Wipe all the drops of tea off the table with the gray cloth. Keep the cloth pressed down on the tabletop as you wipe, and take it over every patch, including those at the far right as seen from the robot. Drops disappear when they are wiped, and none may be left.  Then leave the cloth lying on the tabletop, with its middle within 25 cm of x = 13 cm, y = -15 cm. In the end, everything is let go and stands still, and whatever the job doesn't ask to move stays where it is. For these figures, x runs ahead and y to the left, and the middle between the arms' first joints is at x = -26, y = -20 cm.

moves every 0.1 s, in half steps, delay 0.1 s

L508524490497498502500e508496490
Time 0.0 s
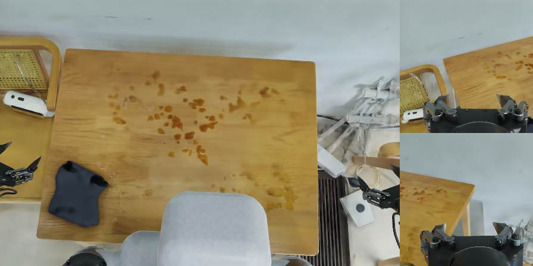C572 R608811326471556578594502533088e597781185 L388813338534559573591501458089e385775195

L530582465489494505500e529482471
L564636433484492508500e555462448
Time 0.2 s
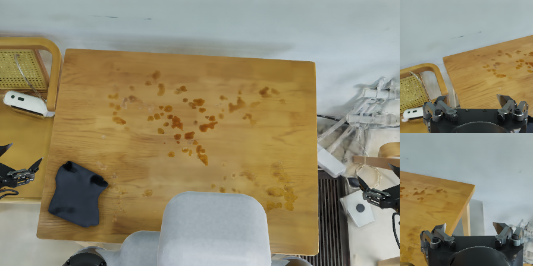C572 R608811326471556578594502533088e597781185 L389817337532561573591502459089e387774193

L604650409482490504500e574446436
L626618407486488499500e580438439
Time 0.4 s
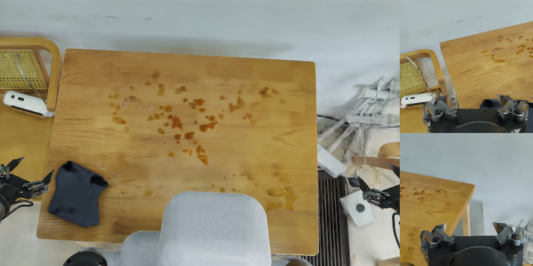C572 R608811326471556578594502533088e597781185 L395831330527566571593503462089e392770188

L621570426493490497500e571440452
L585532455498492497500e548458471
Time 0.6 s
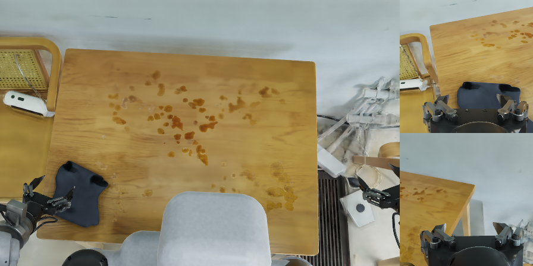C572 R608811326471556578594502533088e597781185 L406841321523568569594502466089e400765182

L539512479e522480489
L510502494
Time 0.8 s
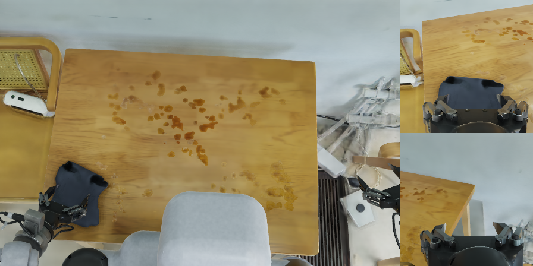C572 R608811326471556578594502533088e597781185 L414844317523568569595501468089e404761180

hold
hold
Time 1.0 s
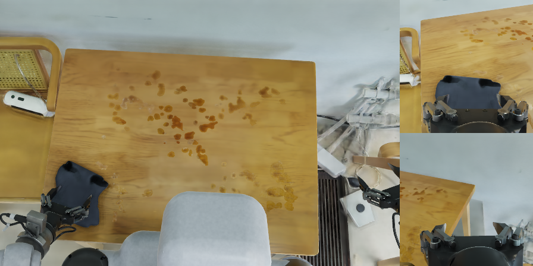C572 R608811326471556578594502533088e597781185 L414844317523569569595500469089e405760180

hold
L496500500
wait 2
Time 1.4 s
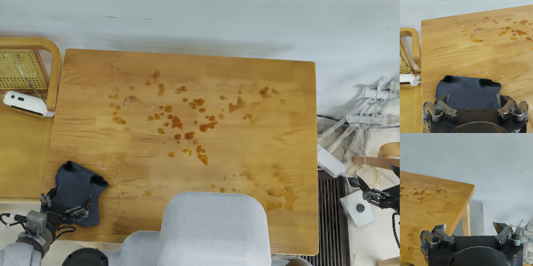C572 R608811326471556578594502533088e597781185 L414844317522569569595500469089e405760180

L495518496
L492530495
L493534493
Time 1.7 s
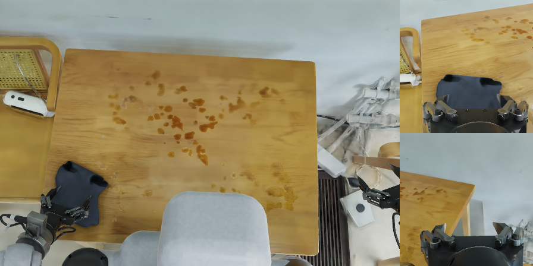C572 R608811326471556578594502533088e597781185 L414846317522568569595501469089e405761180

L495524496
L499520498
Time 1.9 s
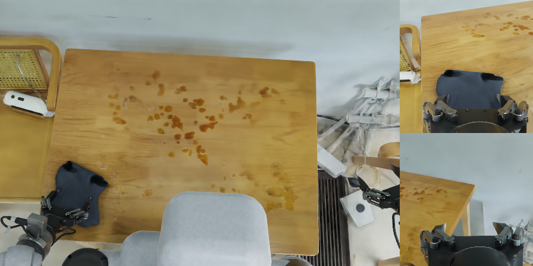C572 R608811326471556578594502533088e597781185 L413849316522569569595501469089e404761180

L500518500
L501516502
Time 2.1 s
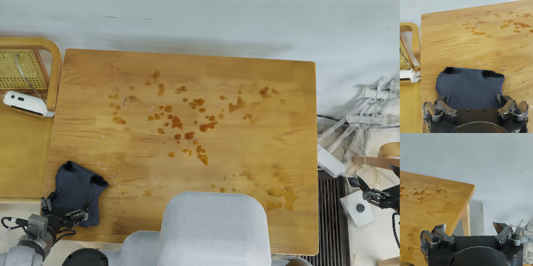C572 R608811326471556578594502533088e597781185 L413851316522569569595501469089e403762180

L500514500
L500510500
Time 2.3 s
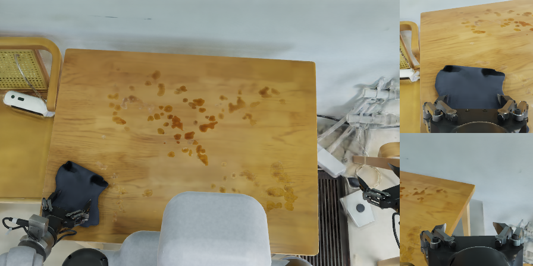C572 R608811326471556578594502533088e597781185 L413852316522569569595501469089e403763181

L500510500
L500512500
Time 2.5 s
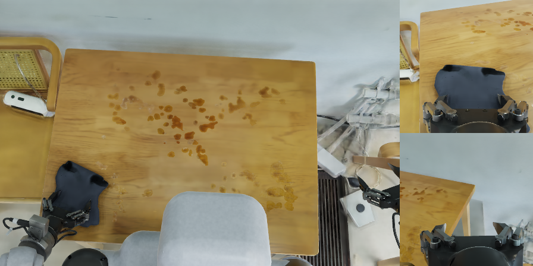C572 R608811326471556578594502533088e597781185 L413852316522568570595501469089e403763181

L500512500
L498512497
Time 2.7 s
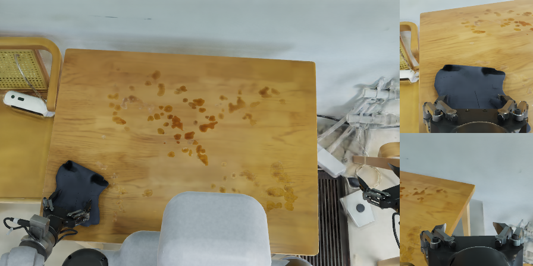C572 R608811326471556578594502533088e597781185 L413853316522568570595501469089e402763181

L497512495
L497510495497500499469
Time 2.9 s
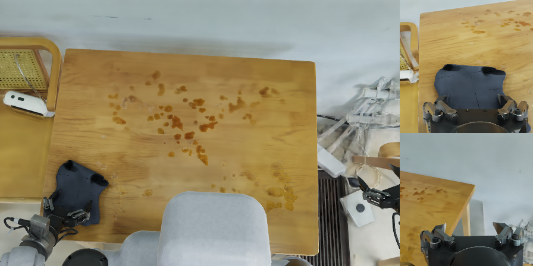C572 R608811326471556578594502533088e597781185 L413853317522568570595501469089e402764181

L497510495497500499469
L496510493497500499476
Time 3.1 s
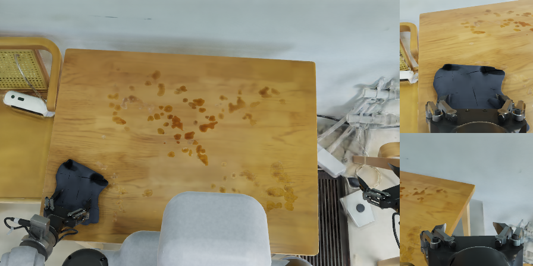C572 R608811326471556578594502533088e597781185 L413853317523567570595501469075e402764181

L496512493497500499490
L496512493497500499493
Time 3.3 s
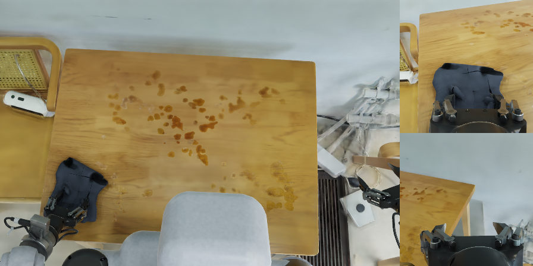C572 R608811326471556578594502533088e597781185 L413853317523567570595501469065e402764181

L495512491496500500493
L495512491496500500493
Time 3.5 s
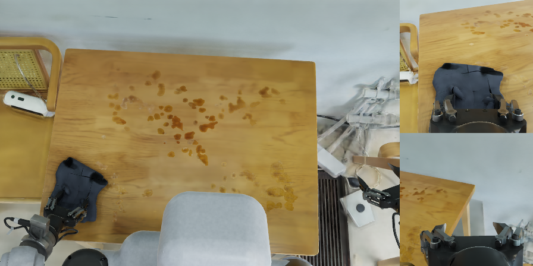C572 R608811326471556578594502533088e597781185 L413853317523567571595501468065e402764181

L495512491
L495512491
L495512491
L495512491
L495512491
L495512491
L496512490
L495512491
L496512490
L496512490
L496512490
L496512490
L526510484497508499490
L556510477496516500490
L580510470493522497504
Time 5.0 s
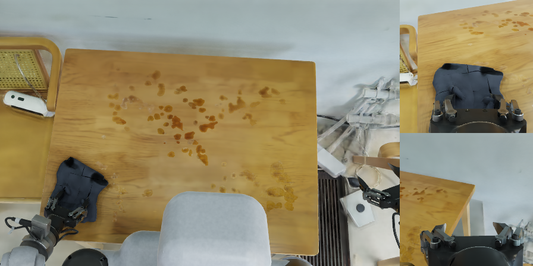C572 R608811326471556578594502533088e597781185 L415853317524567570594503466064e401763181

L564510475495516496500
L564512478495516496500
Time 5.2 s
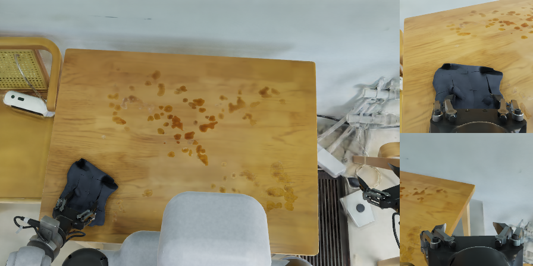C572 R608811326471556578594502533088e597781185 L422853315528567568592503460064e401761182

L574510479496520498500
L584510479495524499500
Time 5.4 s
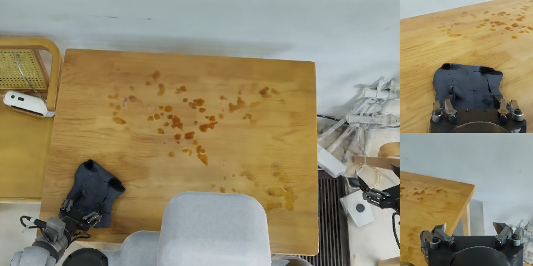C572 R608811326471556578594502533088e597781185 L428853314532567567589503455064e399761182

L561510481493516497500
L557510493493516497500
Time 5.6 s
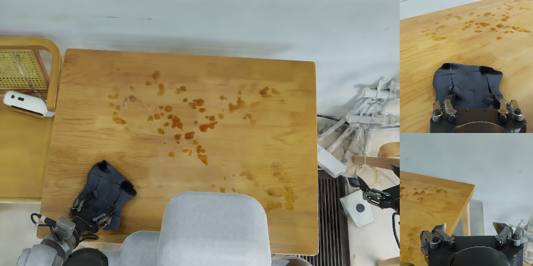C572 R608811326471556578594502533088e597781185 L435853313537567564586502448064e397761184

L565510503496520498500
L577508507497524499500
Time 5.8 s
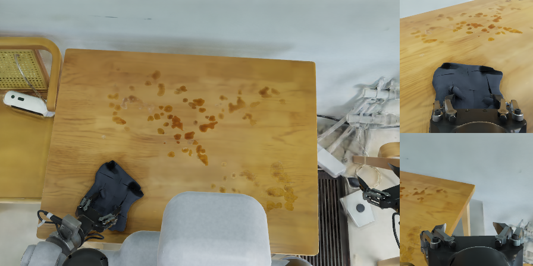C572 R608811326471556578594502533088e597781185 L441853314541567561583501444064e393762187

L549508500497514499500
L542508514497520499500
